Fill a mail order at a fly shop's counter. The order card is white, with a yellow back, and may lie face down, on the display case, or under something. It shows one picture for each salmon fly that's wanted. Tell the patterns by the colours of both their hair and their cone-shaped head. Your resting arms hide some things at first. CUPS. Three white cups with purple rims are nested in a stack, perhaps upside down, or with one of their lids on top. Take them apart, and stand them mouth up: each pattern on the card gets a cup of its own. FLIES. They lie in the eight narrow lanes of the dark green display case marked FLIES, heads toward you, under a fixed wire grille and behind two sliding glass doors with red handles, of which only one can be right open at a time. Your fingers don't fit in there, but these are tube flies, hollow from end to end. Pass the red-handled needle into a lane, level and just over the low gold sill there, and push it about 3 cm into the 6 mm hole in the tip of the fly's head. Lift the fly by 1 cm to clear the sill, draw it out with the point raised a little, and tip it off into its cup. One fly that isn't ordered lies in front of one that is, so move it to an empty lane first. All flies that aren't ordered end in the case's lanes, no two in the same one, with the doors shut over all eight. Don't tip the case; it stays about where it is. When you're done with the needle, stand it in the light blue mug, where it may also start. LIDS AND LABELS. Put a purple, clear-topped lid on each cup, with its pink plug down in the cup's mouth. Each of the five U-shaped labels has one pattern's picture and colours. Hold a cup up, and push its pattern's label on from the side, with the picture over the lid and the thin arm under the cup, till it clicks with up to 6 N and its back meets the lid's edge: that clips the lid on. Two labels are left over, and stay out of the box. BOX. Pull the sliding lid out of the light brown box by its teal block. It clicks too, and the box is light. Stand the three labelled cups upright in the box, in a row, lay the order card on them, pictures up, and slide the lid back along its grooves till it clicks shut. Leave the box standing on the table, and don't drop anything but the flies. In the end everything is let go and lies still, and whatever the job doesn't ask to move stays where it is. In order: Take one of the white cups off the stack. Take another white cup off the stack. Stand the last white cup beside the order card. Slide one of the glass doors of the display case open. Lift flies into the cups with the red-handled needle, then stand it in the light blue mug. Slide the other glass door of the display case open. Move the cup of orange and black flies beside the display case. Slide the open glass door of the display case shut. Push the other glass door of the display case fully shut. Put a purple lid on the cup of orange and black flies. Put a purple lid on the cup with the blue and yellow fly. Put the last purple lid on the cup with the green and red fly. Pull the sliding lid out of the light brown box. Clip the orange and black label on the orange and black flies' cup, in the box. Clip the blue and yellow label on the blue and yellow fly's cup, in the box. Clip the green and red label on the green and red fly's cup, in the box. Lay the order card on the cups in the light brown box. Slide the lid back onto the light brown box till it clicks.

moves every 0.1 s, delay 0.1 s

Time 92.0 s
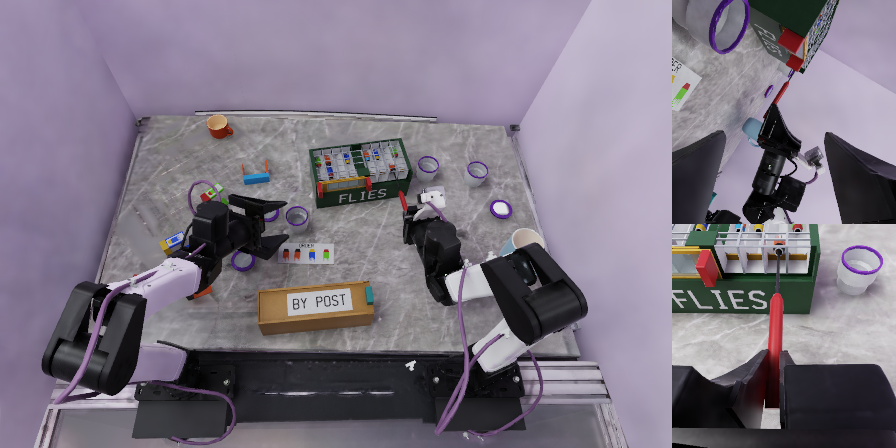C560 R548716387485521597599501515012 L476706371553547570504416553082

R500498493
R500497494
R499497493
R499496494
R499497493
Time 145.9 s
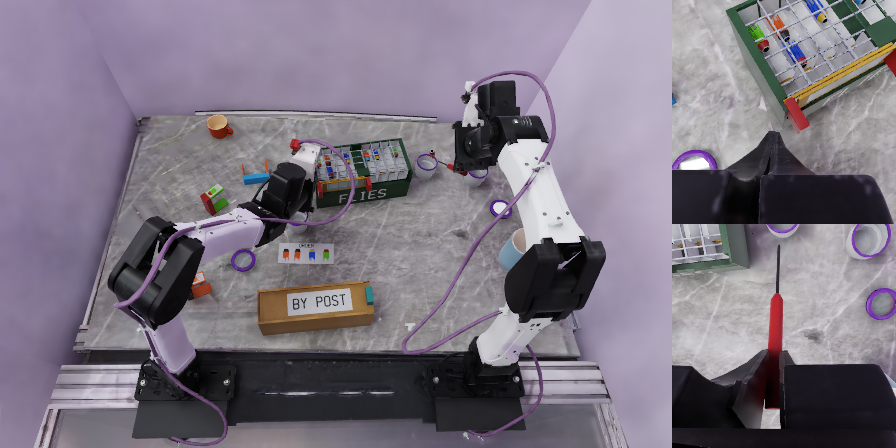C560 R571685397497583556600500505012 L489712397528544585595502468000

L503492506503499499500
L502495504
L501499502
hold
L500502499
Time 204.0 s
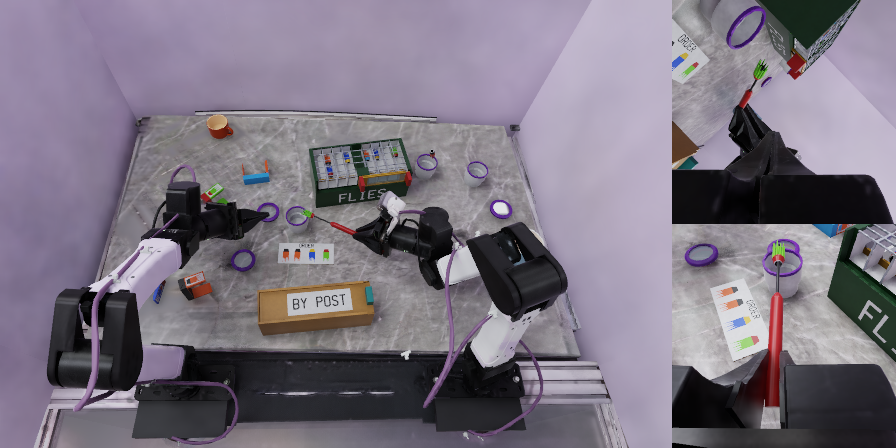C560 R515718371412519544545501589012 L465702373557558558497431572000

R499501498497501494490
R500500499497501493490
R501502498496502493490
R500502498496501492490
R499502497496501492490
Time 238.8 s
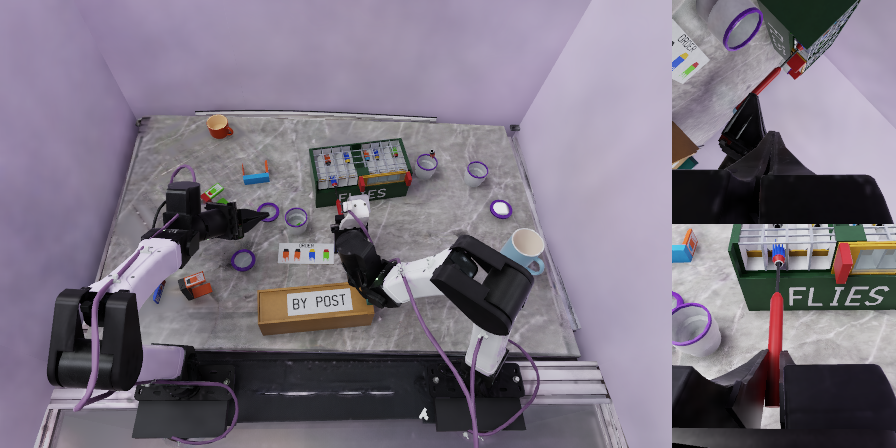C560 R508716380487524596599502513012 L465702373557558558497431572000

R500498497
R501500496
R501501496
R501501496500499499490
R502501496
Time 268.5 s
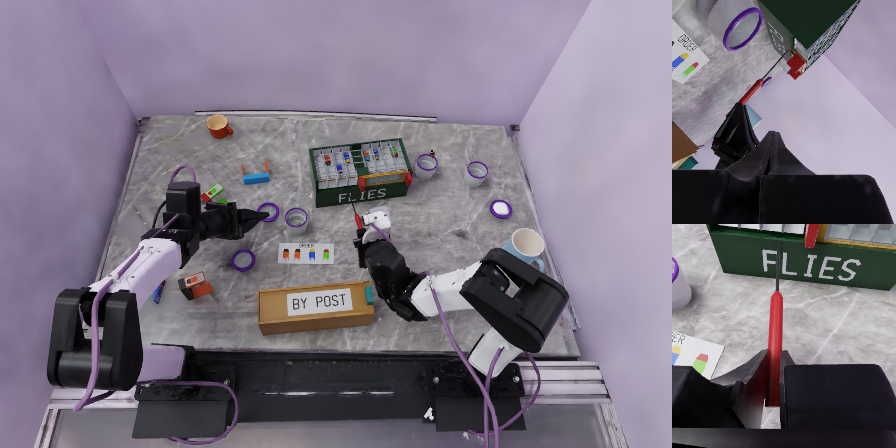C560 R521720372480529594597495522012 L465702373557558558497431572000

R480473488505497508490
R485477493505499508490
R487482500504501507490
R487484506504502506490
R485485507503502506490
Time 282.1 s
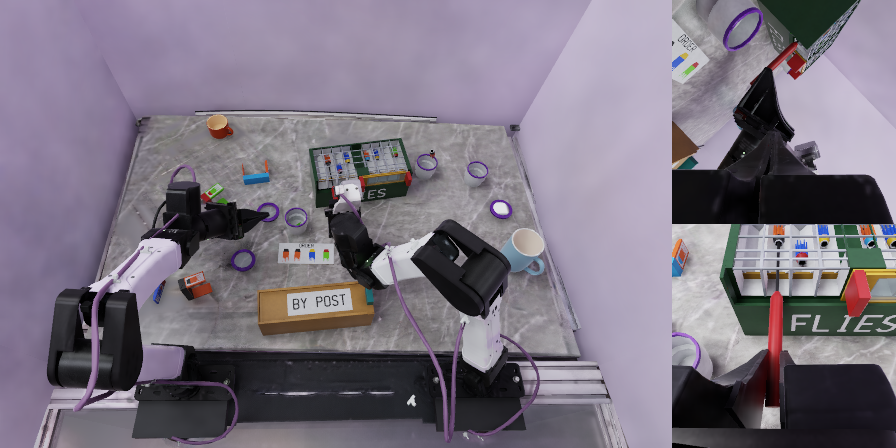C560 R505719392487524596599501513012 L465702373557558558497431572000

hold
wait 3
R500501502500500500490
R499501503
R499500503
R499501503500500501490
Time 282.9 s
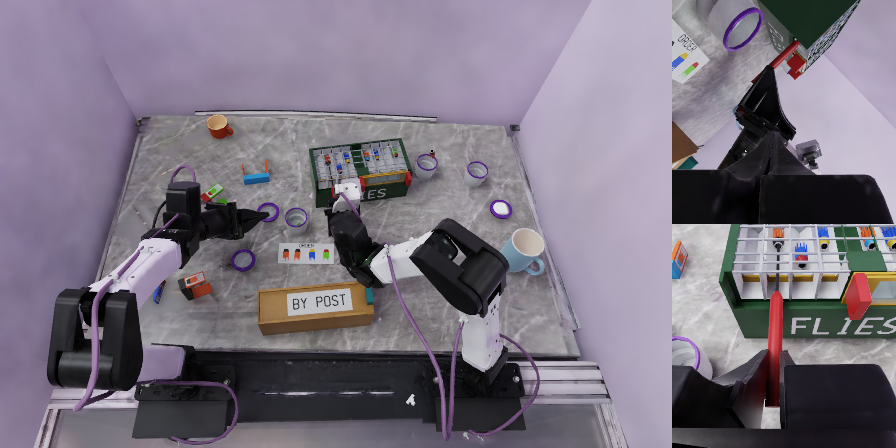C560 R505719393488523596599501512012 L465702373557558558497431572000

R499500502
R498500503
R497500503500500501490
R497500504
R497500504501500501490
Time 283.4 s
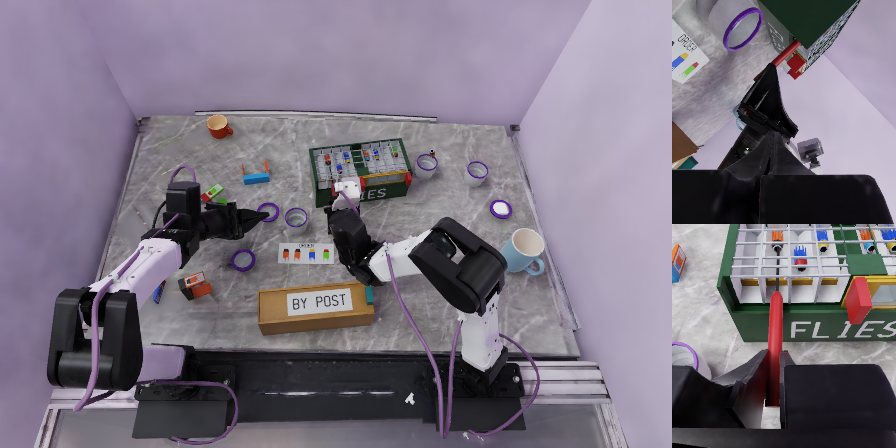C560 R505719394488523597599501512012 L465702373557558558497431572000

R498500504
R498500505
R498500505
R497500505501501501490
R497499504
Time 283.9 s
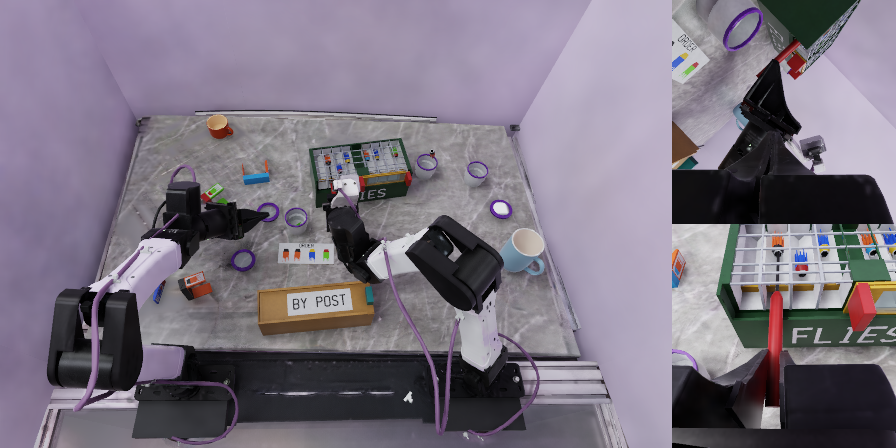C560 R504719396489523597599502511012 L465702373557558558497431572000

R497499504
R499499503
R499499503
R499499503
R499499502
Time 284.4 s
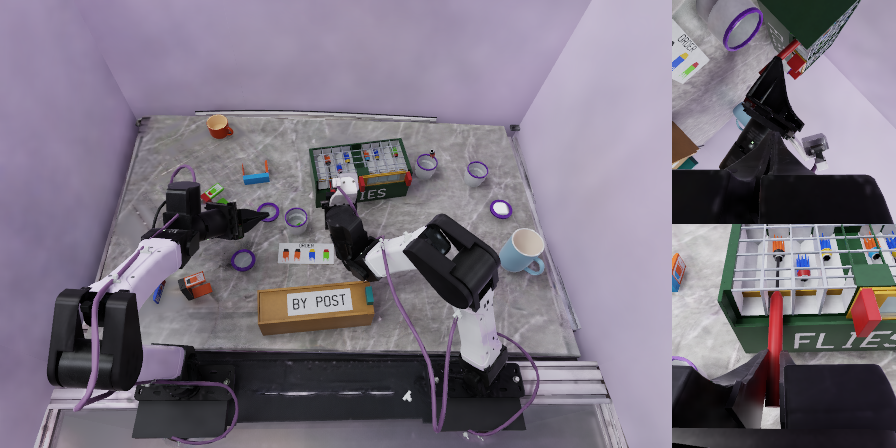C560 R503719397489522597599502510012 L465702373557558558497431572000

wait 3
R499498500
R499497501501500501490
R499496501502500502490
R499494501502501502490
R499494501502500502490
R499494501502500502490
R499494500502500502490
R499494500502500502490
R499494500502500502490
R499494499
R500495499
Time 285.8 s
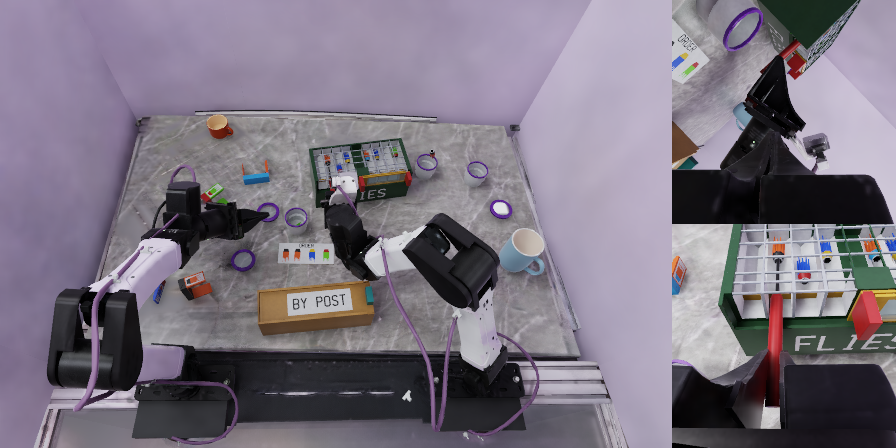C560 R503718398489521597599503510012 L465702373557558558497431572000

R500497498
R500498498
R501499497
R501500497
R501501496
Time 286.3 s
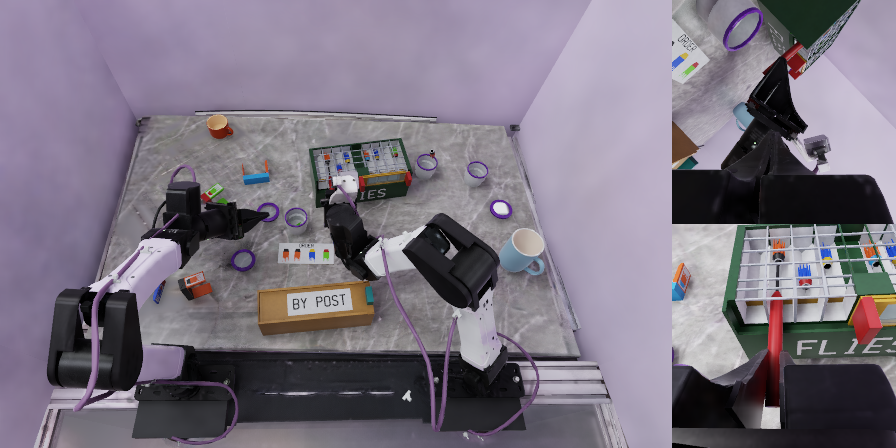C560 R503717398489520597599504510012 L465702373557558558497431572000

R501501496
R502500496
R503500497
R502499497
R501498498
R501497497
R500497497
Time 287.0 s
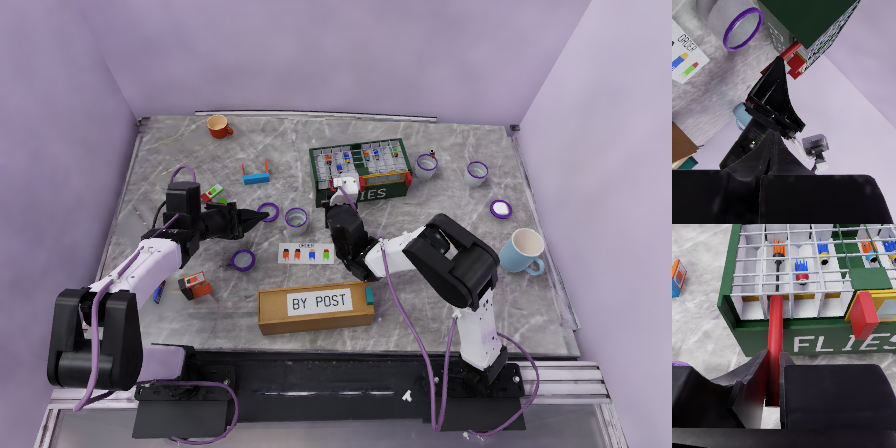C560 R504718398490521597599503510012 L465702373557558558497431572000

R500496498
R499495498
R498496498
R498496498
R498498498
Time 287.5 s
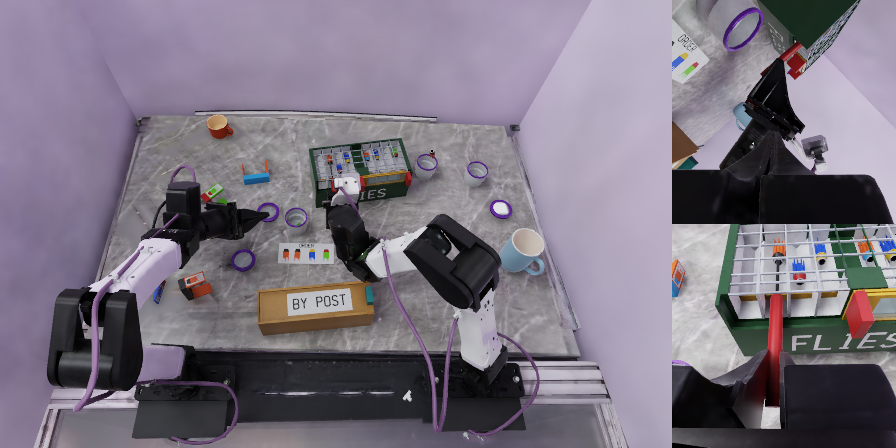C560 R504718397490520597600503509012 L465702373557558558497431572000

R498500497
R499501497
R500501497499499500490
R501500498
hold
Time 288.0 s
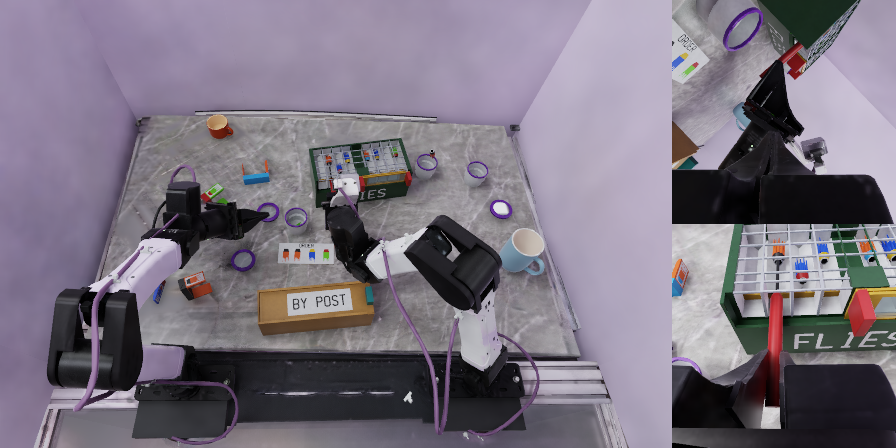C560 R504717396490520597599503510012 L465702373557558558497431572000

R500500499
R500503498
R500503498
R500503498
R499502499
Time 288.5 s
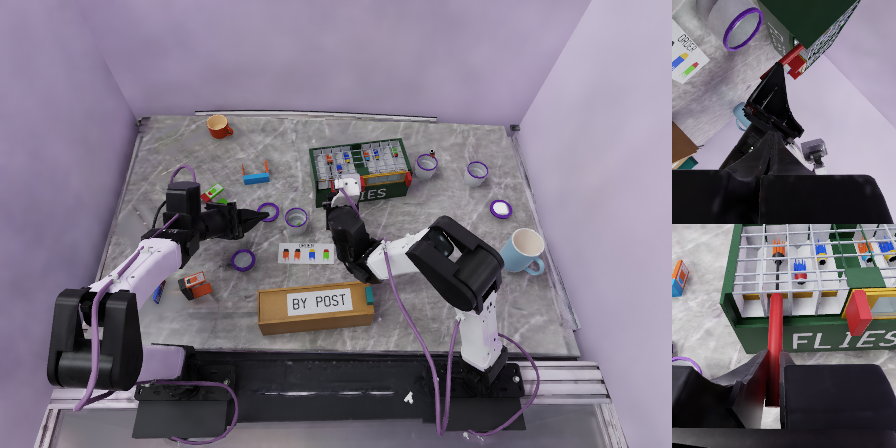C560 R504717396490520597599503510012 L465702373557558558497431572000

hold
R499502499
hold
R499502499
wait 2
R500501499
R500501498
R500501498
R500500498
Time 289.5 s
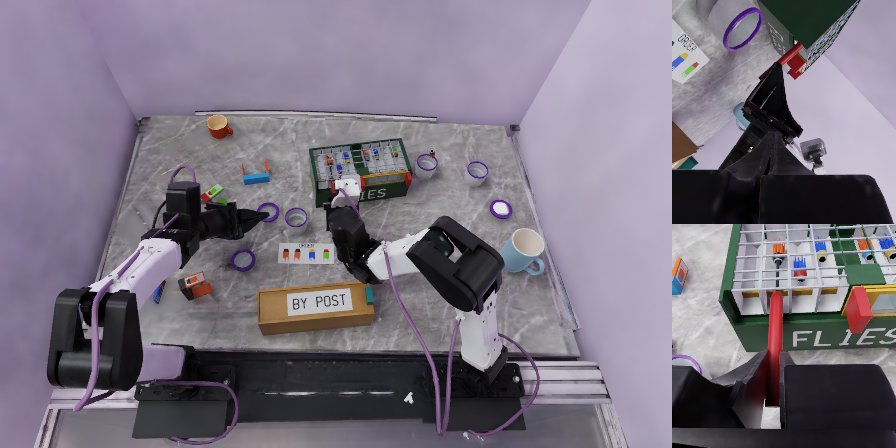C560 R504717396490521597599503510012 L465702373557558558497431572000

R500499498500499499490
R500499498
R500499498
R500499497
R500500497
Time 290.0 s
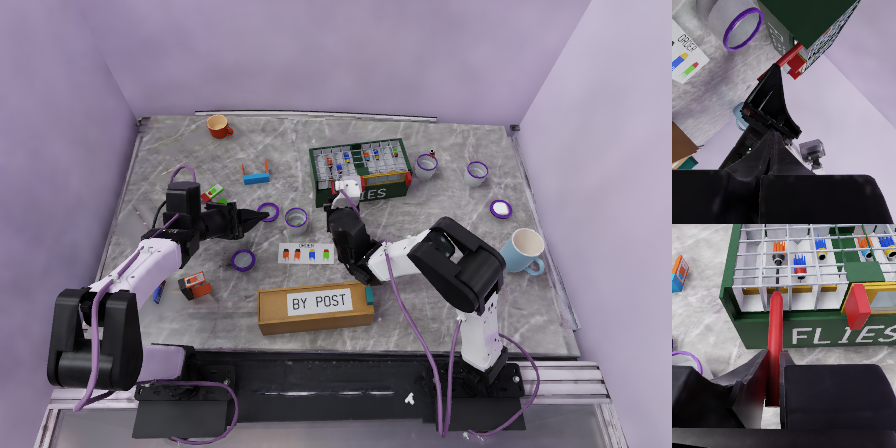C560 R504717395489521597599503510012 L465702373557558558497431572000

R500499497
R500498497500499500490
R501498497
R502498497
R501499497500499500490
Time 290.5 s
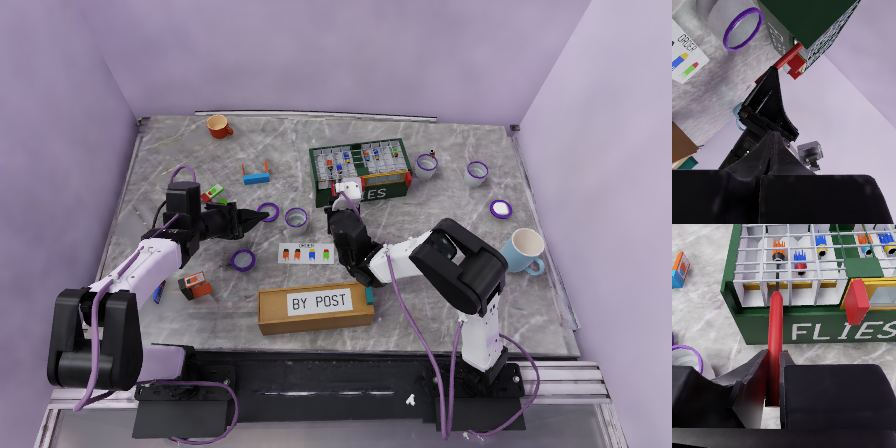C560 R505717393489521597599503511012 L465702373557558558497431572000

R500500497
R500500496
R500499497500498500490
R500499497
R500498497
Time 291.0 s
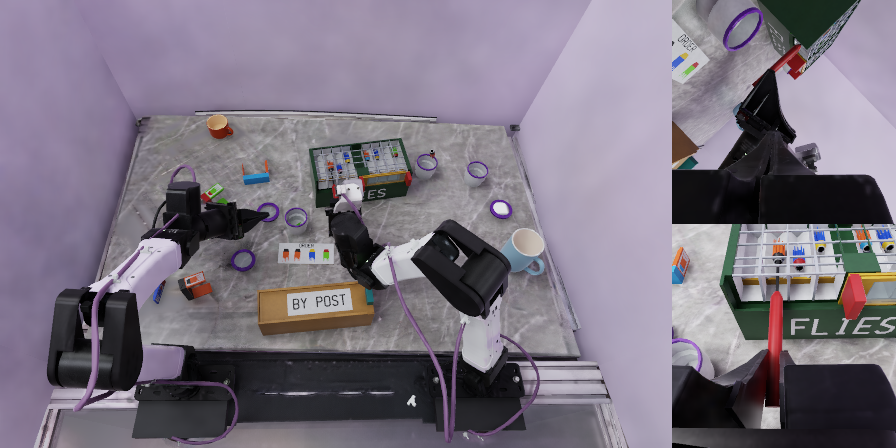C560 R506717392488522597599502512012 L465702373557558558497431572000

R500499497
R499499497
R499498497
R499497498501499500490
R500497497
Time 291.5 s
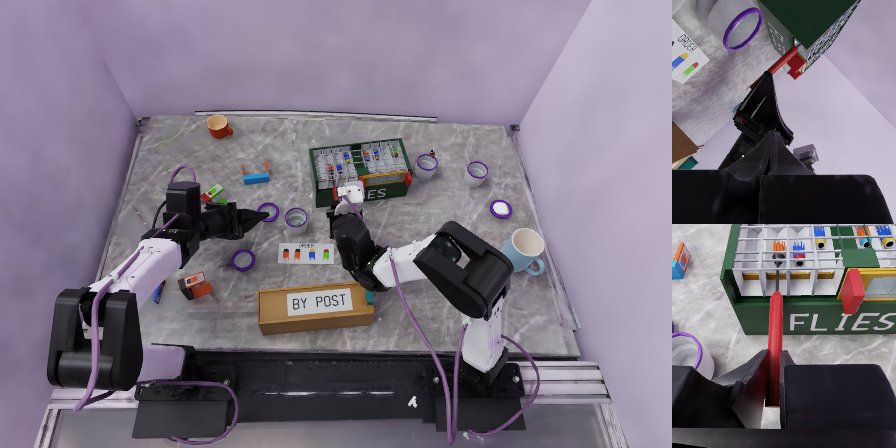C560 R506718390487522597599502513012 L465702373557558558497431572000

R500497498
R500498497
R500498497
R501498497500499500490
R501497498
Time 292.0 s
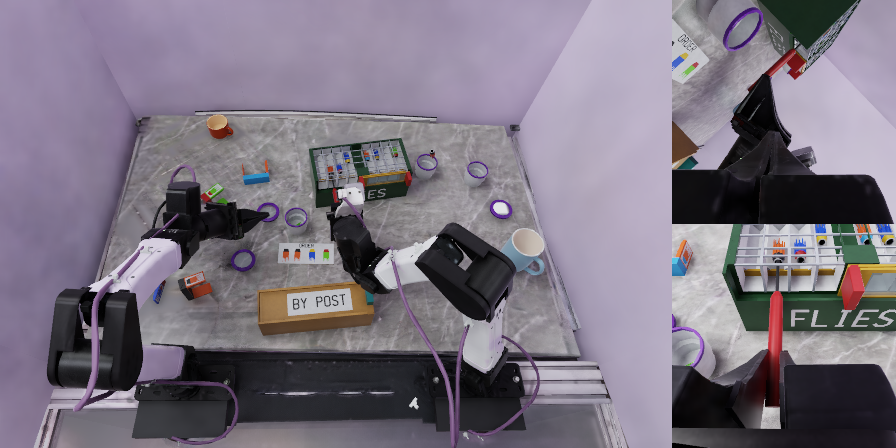C560 R506718389487523596599502513012 L465702373557558558497431572000

R501497498
R501499498
R501501497
R501501497
R500500497500499499490
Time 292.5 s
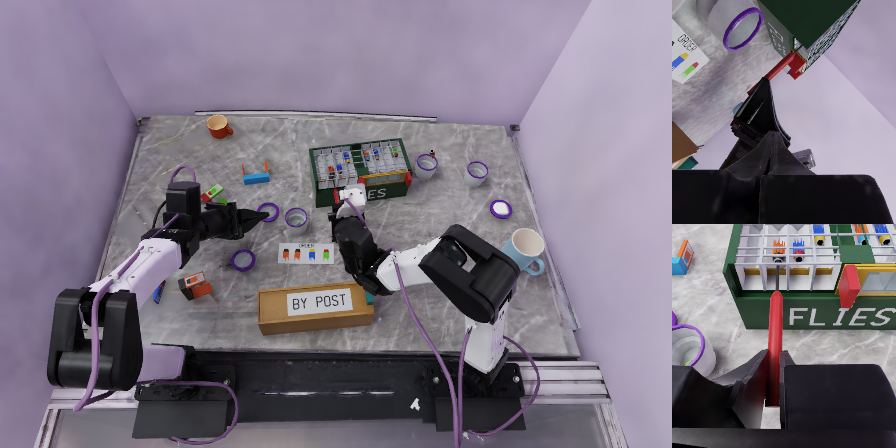C560 R507717388486523596599502514012 L465702373557558558497431572000

R501499497
R501500497
R501501498
hold
hold
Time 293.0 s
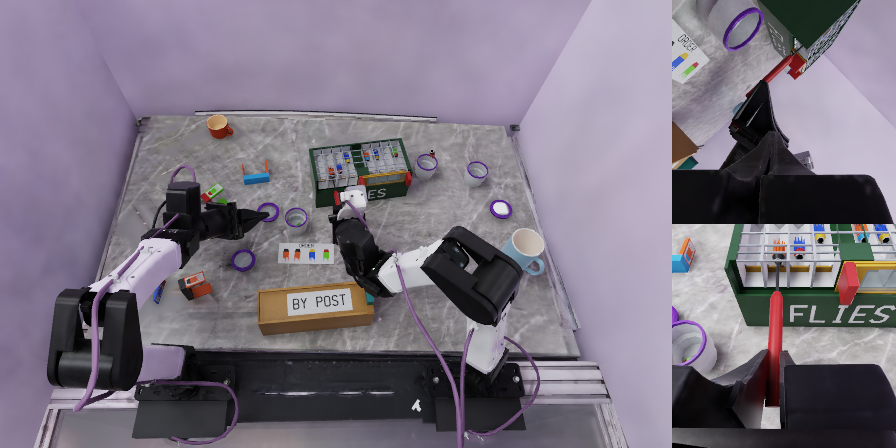C560 R507716387486523596599502514012 L465702373557558558497431572000

hold
R500501499
hold
R500500498
hold
R501499498
R502499498
R502498498500499500490
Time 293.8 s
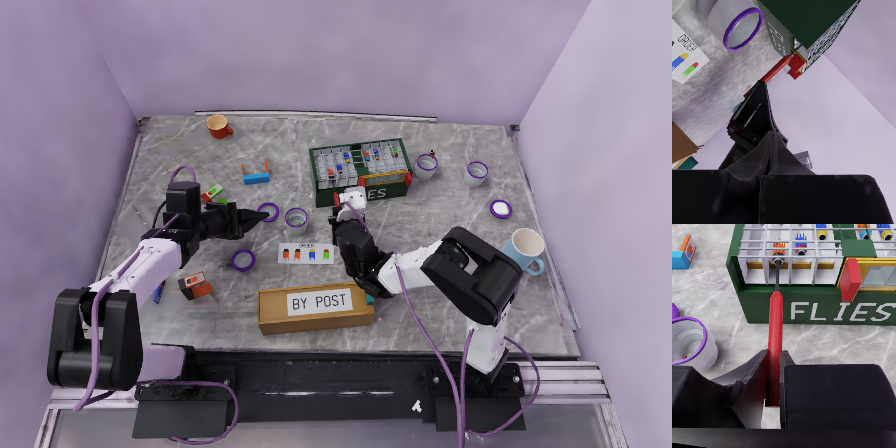C560 R507717386485523596599501515012 L465702373557558558497431572000

R502498498
R501497497
R501498497
R501498497
R500498497
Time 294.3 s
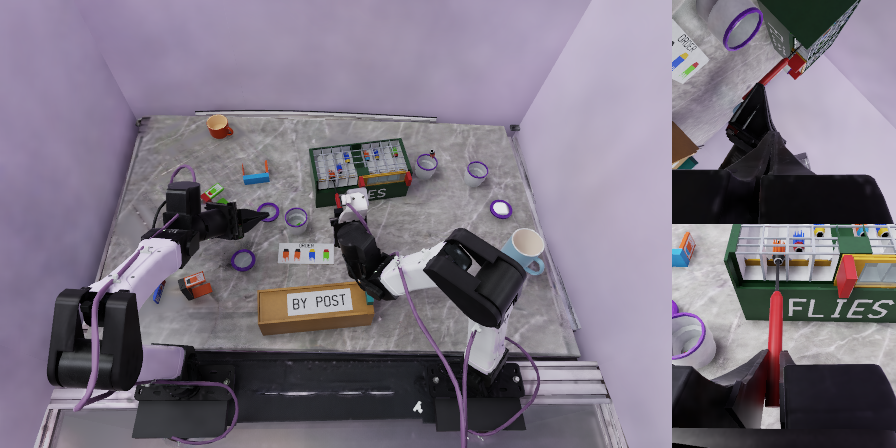C560 R508717385485523596599501515012 L465702373557558558497431572000

R500498497
R500498496
R500498496
R501498496
R501498497501499500490
